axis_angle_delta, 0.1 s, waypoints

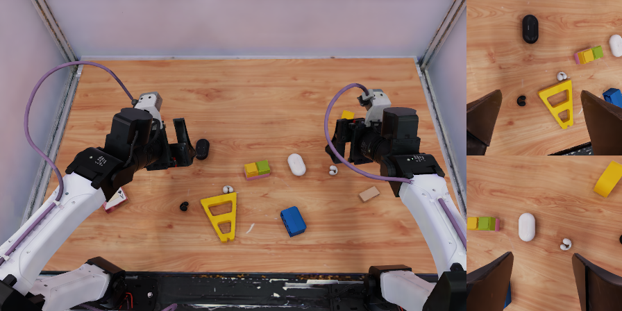R 321 -233 169, 73 35 -59, 28 -94 -21, 71. L 280 161 200, 70 -28 -65, -8 -95 31, 91. Camera -160 -5 943, 50 3 -86, 2 -100 -3

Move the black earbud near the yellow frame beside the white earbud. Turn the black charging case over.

right position: 3.3 13.4 0.4; rotation: -0.07 -0.36 0.93 23.8; gripper: 5.1
left position: 4.7 -2.7 -1.6; rotation: -0.37 0.68 0.63 41.5; gripper: 8.6
